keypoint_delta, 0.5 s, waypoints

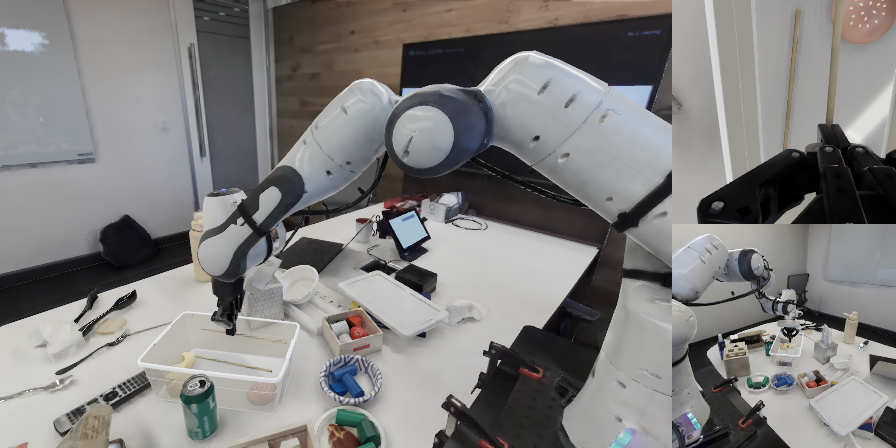R -236 521 664, -4 100 3, -15 2 -99, 3. Camera 657, 1 35 94, 100 -3 0

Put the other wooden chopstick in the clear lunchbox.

R476600498501500492504499500
